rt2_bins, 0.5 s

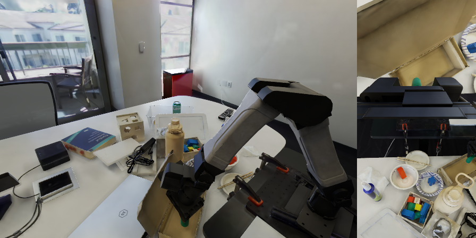R 279 255 79, 37 -1 -93, 0 -100 1, 27. Camera 45 524 637, 65 -60 -47, -67 -74 3

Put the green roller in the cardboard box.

0 128 128 117 128 128 128 183
